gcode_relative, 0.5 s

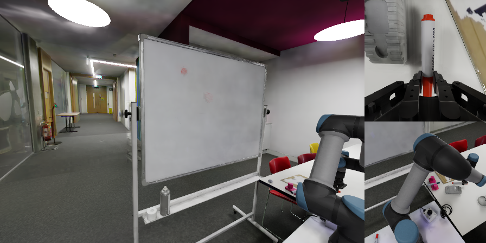R 213 -621 50, 0 0 -100, 84 -55 0, 17. Camera -96 881 654, 86 -49 -13, -49 -87 3

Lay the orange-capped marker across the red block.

G91 G1 X128.4 Y152.2 Z52.1 A0.1 B-0.1 C14.7 S0.1
